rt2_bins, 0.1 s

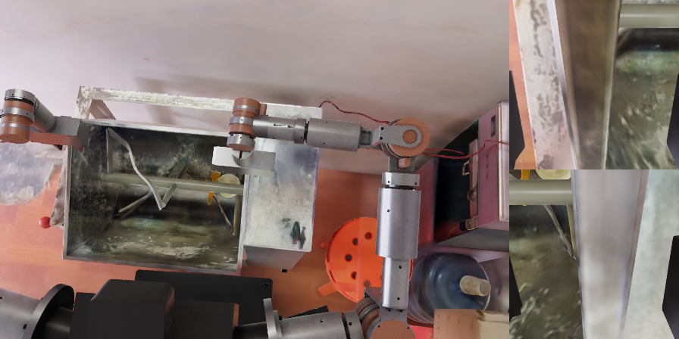R 381 -132 75, 9 -1 -100, -4 -100 1, 46. L 413 327 94, 0 1 -100, -3 -100 -1, 46. Camera 34 -179 1265, 28 2 -96, 7 -100 0

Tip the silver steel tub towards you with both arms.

0 128 128 128 128 128 128 95 128 128 128 128 128 128 96
